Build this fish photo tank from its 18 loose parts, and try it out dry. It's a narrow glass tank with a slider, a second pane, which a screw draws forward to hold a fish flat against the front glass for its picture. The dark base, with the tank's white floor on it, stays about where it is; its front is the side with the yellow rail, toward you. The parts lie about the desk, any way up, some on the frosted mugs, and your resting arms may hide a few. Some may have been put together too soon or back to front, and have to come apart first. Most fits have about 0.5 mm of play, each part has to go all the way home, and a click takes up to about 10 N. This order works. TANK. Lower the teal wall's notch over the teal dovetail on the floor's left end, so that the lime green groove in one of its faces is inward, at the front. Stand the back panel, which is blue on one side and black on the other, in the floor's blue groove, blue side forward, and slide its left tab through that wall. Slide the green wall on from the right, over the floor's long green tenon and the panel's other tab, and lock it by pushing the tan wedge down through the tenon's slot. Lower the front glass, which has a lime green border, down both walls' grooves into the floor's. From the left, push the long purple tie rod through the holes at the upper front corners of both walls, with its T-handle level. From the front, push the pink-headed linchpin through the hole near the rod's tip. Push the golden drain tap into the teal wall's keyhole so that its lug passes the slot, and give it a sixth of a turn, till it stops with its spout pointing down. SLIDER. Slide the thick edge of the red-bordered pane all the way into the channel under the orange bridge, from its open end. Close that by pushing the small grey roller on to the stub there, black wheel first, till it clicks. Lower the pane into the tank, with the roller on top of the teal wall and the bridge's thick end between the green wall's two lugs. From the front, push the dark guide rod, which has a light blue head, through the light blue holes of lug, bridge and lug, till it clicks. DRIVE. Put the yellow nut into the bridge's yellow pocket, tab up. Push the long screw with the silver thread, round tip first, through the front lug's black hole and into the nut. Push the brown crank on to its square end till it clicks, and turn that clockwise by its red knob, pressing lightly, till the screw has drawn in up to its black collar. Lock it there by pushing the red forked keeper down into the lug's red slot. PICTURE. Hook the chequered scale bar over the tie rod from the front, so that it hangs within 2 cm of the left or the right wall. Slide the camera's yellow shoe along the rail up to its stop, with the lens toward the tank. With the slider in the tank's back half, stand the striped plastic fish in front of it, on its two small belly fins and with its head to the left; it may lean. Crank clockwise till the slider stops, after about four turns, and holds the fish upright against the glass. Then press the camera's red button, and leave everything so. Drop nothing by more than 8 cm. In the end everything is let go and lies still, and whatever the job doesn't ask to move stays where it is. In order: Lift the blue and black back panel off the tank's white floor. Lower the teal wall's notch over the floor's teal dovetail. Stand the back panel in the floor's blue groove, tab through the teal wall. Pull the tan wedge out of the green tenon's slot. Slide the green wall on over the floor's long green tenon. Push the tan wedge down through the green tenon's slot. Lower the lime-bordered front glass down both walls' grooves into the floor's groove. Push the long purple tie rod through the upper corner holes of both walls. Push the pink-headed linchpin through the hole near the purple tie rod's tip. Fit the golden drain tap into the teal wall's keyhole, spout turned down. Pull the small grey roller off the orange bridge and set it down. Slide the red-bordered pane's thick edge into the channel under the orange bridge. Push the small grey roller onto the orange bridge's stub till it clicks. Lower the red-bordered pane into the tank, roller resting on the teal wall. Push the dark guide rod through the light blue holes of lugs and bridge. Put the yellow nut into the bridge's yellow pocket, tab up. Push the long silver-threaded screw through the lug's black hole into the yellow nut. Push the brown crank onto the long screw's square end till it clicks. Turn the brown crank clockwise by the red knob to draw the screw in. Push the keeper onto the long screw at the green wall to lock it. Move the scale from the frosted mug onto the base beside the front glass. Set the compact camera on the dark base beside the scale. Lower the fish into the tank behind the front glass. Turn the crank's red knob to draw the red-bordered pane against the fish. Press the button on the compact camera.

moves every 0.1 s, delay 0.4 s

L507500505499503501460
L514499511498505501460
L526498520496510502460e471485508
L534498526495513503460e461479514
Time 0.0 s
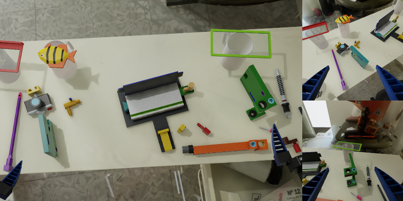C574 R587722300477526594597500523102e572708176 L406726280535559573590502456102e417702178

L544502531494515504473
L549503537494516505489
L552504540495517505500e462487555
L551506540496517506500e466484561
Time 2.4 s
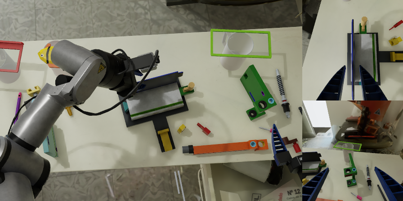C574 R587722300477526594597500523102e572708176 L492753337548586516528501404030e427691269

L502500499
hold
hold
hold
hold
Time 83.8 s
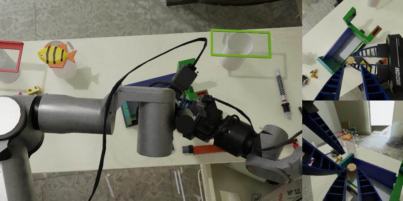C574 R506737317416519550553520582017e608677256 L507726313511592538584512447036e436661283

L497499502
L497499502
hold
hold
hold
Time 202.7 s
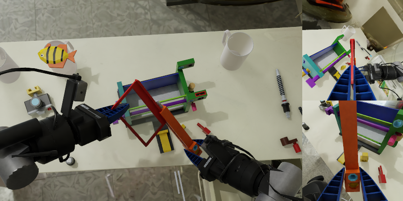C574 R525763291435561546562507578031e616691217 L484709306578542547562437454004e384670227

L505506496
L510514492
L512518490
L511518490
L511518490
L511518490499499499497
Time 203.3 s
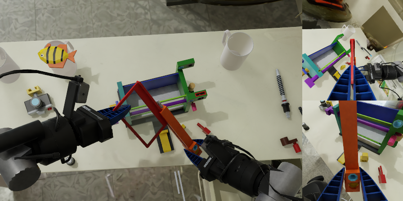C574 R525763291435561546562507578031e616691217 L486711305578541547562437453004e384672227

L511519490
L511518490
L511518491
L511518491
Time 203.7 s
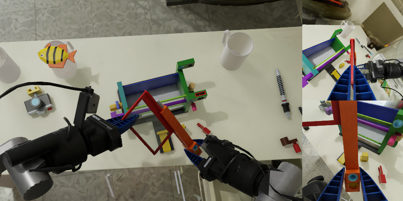C574 R525763291435561546562507578031e616691217 L490718301578541548562437453004e387680225

L510517491
L509516492
L507513494
L505509495
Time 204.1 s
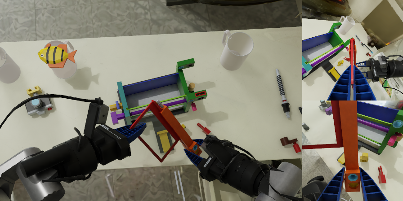C574 R525763291435561546562507578031e616691217 L495725297578541548562436454004e391689221

L503505497
L501504498
L501503499
L501503499
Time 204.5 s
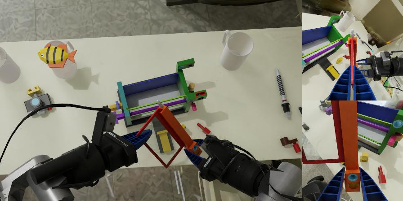C574 R525763291435561546562507578031e616691217 L498731294578541548562436454004e394694218

L501503498
L501503498
L501502499
hold
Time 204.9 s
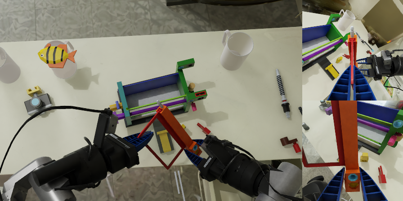C574 R525763291435561546562507578031e616691217 L499732294578541548562436454004e395696217

hold
hold
L500501499499500500524
L500501499499500500524
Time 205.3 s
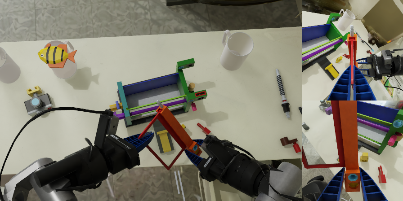C574 R525763291435561546562507578031e616691217 L499733293578541548562436454004e396696217

L500501500500500500517
hold
hold
hold
hold
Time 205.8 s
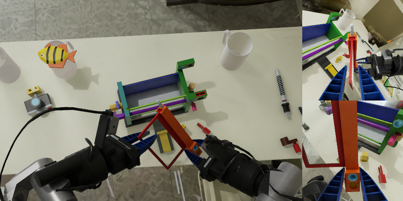C574 R525763291435561546562507578031e616691217 L499733293578541548562436454026e396696217

L492496495
L484491490
L479491488
L479491488
L480499489497500505518
L481507489494501508518
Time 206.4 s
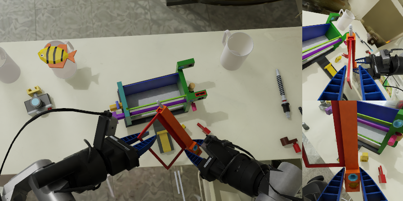C574 R525763291435561546562507578031e616691217 L498731292578540548561435455027e394694216

L475515492490500512509e488473509
L467523494487500515500
L458529497485499520500
L451535499482496523500
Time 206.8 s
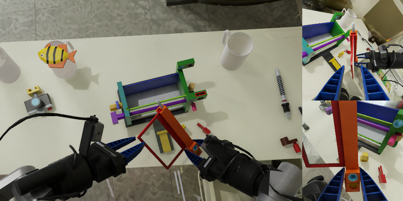C574 R525763291435561546562507578031e616691217 L490729287577544547563436456039e388683214

L448534499482495524500
L447534497482495525500
L450532496483495524500
L455530497484495521500
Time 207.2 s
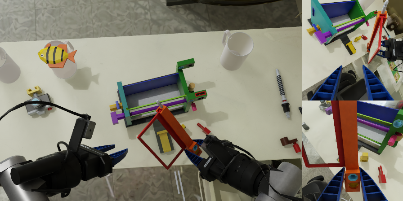C574 R525763291435561546562507578031e616691217 L476741285562570535579446471044e384674220

L462526496487496518500
L467523496489496516500
L474518497491496513500
L479515498493497510500
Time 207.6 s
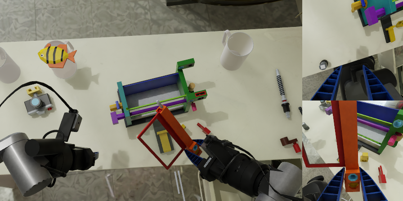C574 R525763291435561546562507578031e616691217 L454756284529594518596473488044e386674230

L486510499495498507500
L491506499497499505500
L496502500
L499501500
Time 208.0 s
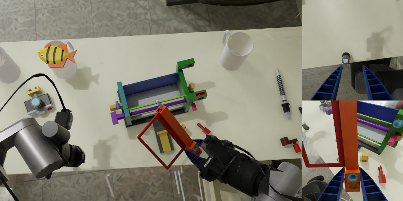C574 R525763291435561546562507578031e616691217 L441764282508600505600493496044e389679237

hold
hold
hold
hold
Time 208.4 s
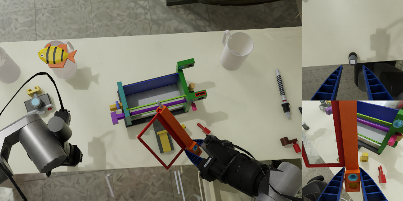C574 R525763291435561546562507578031e616691217 L437767282500600500600500498044e391681239

L500507500
L500514500499499500500
L501519499
L501520500
L501516499
L500511499
L500506499
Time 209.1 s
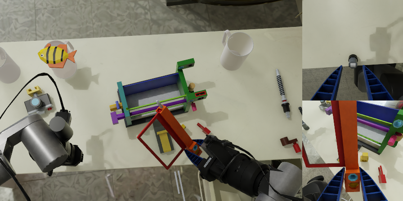C574 R525763291435561546562507578031e616691217 L437771282500600500600500499044e392683239

L500504499
L501502500500500500464
L500501499500500500464
L500500499500500500477
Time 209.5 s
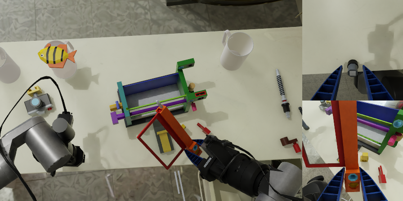C574 R525763291435561546562507578031e616691217 L437776282500600500600500499044e394686239

L500500500500500500488
L500500500500500500488
L500500500500500500488
L500492500
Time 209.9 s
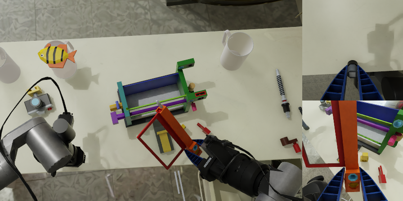C574 R525763291435561546562507578031e616691217 L437777282500600500600500499020e394687239

L500485500
L497480502
L495480503
L496488502
L497495502
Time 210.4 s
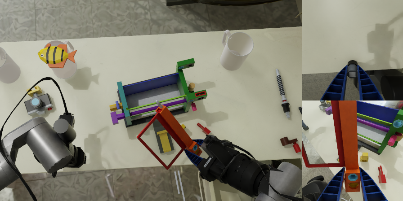C574 R525763291435561546562507578031e616691217 L438776281500600499600500499020e394687239

L497498501
L497498501
L497498501
L496498501
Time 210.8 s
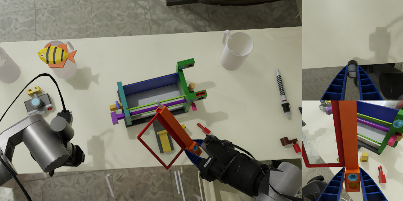C574 R525763291435561546562507578031e616691217 L438770282500600499600500499020e393683240

L497499501
hold
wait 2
R500498501499497498490 L505493503501500496490
R500496503499493496490 L511487505501500493490
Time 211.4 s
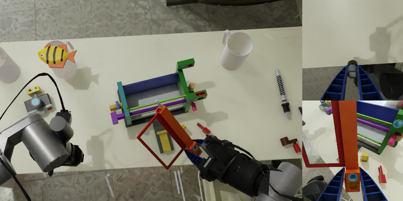C574 R525763291435561546562507578031e616690218 L437770282500600499600500499020e392683240

R501494506500488493490 L519477508502501489490
R502493507501485491490 L527470510502501485490
R504491510502481490490 L533461513503500481490
R504491510502479490490 L537455515503500478490
R506492512503481491490 L538453516503501478490
R505492511503483493490 L539453516503500478490
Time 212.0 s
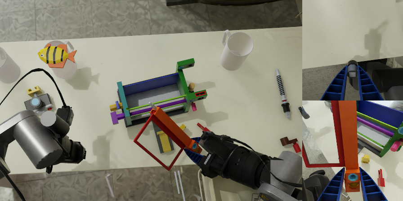C574 R525761292434565537553505585031e618685228 L444762284513599500599487498020e391680239

R506494509502485494490 L537454515503500478490
R505495508502487496490 L537456514504500477490
R503495507501489497490 L534462512503500479490e506517498
R503496506501491498490 L530466510502500482490e508519501
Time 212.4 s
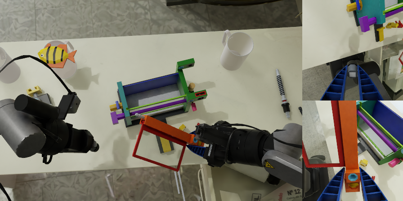C574 R526757294434573520526498597031e618674243 L460743289544590502590456496021e389676238

R502497505501494499490e496504503 L526473508502500485490
R502499503500496499490 L522479507501500488490
L516487505500500492490
L512491504501500494490
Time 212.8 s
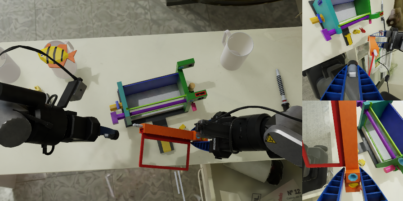C574 R528755297436576509507495600031e616672248 L474726293568573505573432494021e390679238

L507495502501500496490
L504498501
L502500500
L503500500
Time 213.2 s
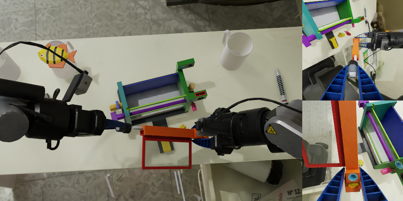C574 R528754298436577506502494600031e615673249 L481718296578562505563422493021e392682239

L503500500
L503500500
hold
hold
hold
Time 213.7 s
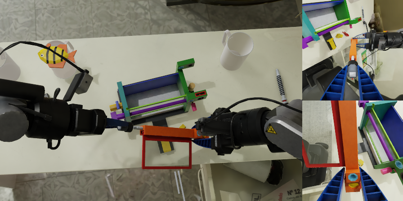C574 R528754298436577506502494600031e615673249 L482718296579561506561421493021e392683238

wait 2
L500502500
L500503500
L500504500499499499490
L501504500
L501503499
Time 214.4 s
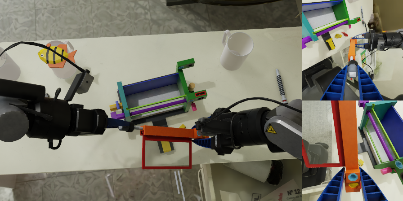C574 R528754298436577506502494600031e615673249 L483718296580560506560421493021e392684238

L501502500
L502502500
L503502500
L502501500
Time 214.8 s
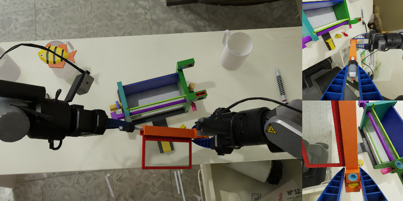C574 R528754298436577506502494600031e615673249 L483719296580559506560420494021e393685238

L502501500
L503501501
L504501500
L503501500
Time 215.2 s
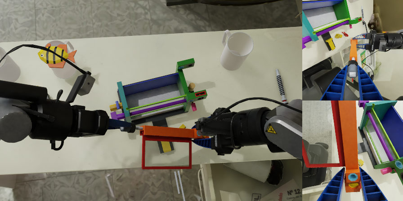C574 R528754298436577506502494600031e615673249 L484720296580560506560420494021e393685238

hold
hold
hold
hold
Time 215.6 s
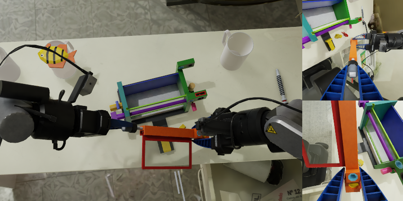C574 R528754298436577506502494600031e615673249 L485720296580559506560420494021e393686238

L502501500
L504502500
L504503500
L504502500
L504502501
L503502501500500499490
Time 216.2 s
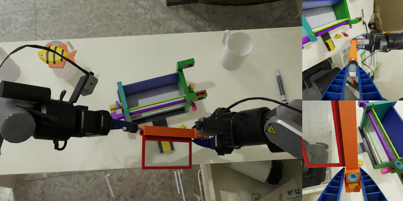C574 R528754298436577506502494600031e615673249 L485721296580560506560420494021e394686239

L503502500
L503502500
L503502500
L503502500
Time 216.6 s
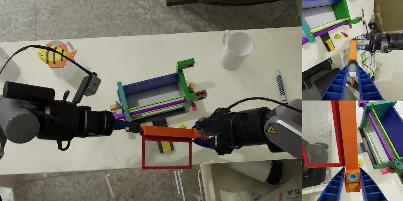C574 R528754298436577506502494600031e615673249 L487722296580560506560420494021e394687239

L504502500
L504502500
L503501500
L503501500
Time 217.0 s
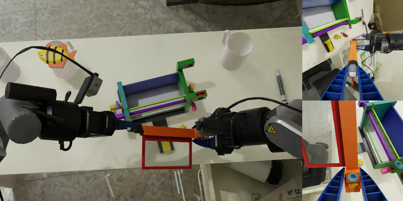C574 R529754298436577506502494600031e615673249 L488723296580559506559420494021e395688239

L503501500
L503501500
L502501500
L502501500
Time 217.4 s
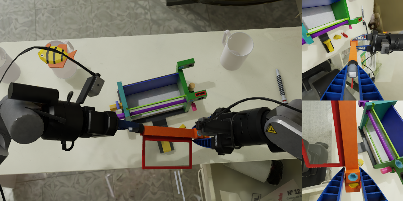C574 R529754298436577506502494600031e615673249 L489724296580559506559420494021e395688240

hold
hold
hold
hold
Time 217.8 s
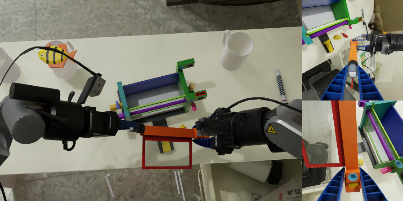C574 R529755298436577506502494600031e615673249 L489724296580559506560420494021e396689240

L501500499500500499524
L501500499500500499524
L501500500500500500517
R502500501
R502500501
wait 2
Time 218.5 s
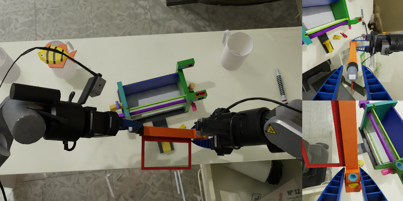C574 R528754297436577505501494600031e615673249 L490724296581559506559419494041e396689240

L491494499
L483488498
L477486500
L476486500
R497498500504499501490 L488494500500503504500
R494496500508499501490 L500502501500507506500
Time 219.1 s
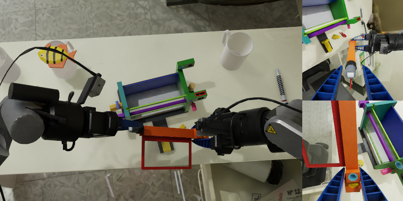C574 R528754298436577505501494600031e615673249 L488722296581558506558419494043e395688239

R488492499513497502490 L511506501500513508500
R483488499517496504490 L518508502500517510500
R480485498520496505490 L523508502501522512500
R479484498521495505490 L525509502501524513500
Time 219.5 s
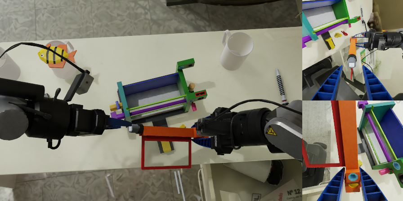C574 R528754298436576509501489599031e616673248 L483718296580560503560421492043e394684241

R479485496519495505490 L523508502500521512500
R481486498517497504490 L520507501500519511500
R482487497514498503490 L515506501500515509500
R484488498512498503490 L512504501500512507500
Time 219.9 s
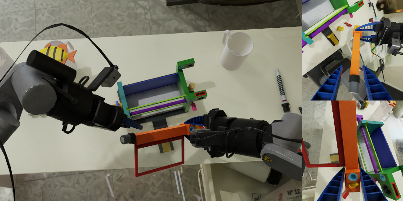C574 R522748301432569526497462592031e618673244 L490723295567572483568431475043e404683257

R487490498509499503490 L507504501500508505500
R489491498507500502490 L505502501501505503500
R491494498505500501490 Le500489505
R493496498503500501490 Le496488503
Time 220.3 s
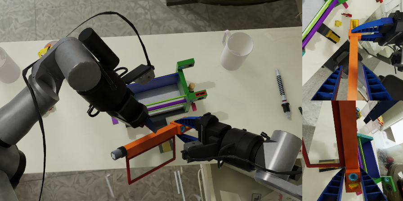C574 R515743301429559539494440579031e618680238 L497726295550581469568441457043e419680271

R496497499 L495501502
R497498499 L496500502
R498499499 L496500502
R498499499 L497500502
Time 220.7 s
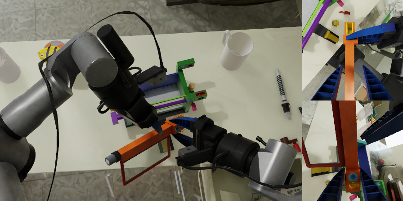C574 R512740301429554545494432573031e617685234 L500726294545582466567443452043e423678275

R498499499 L498500501
R498499499
R498499499
hold
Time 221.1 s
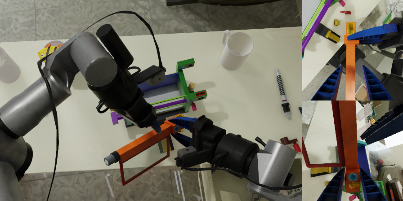C574 R511740301429554545494431572031e616686233 L499727295545583466567444452043e423676275

hold
hold
hold
L502506499500501499500
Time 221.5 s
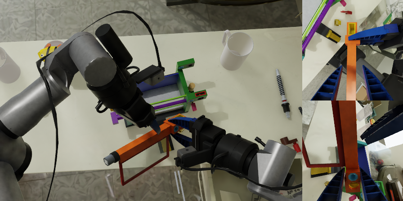C574 R511740301428553545494431572031e616686233 L499727295545583466568444452043e422676275

L504512497500502498500
L508517494
L512517492
L511513492
L508510493
L507506495
